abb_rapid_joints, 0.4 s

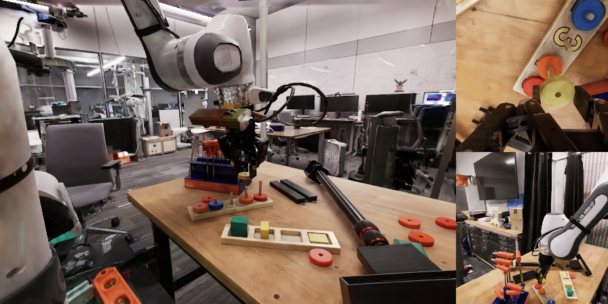R joints 4 -7 8 -154 3 157 -2, 448 87 91, 16 2 -99, -19 98 -1, 35. Camera 67 -308 260, 62 76 -21, 77 -64 -2
MoveAbsJ [3.8,-7.0,7.5,-153.6,2.9,156.6,-2.3], vmax, fine, tool0;
g_MoveTo 35.5;

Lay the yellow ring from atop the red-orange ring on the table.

MoveAbsJ [2.0,-7.6,3.0,-155.0,4.6,157.2,-10.3], vmax, fine, tool0;
g_MoveTo 0.0;
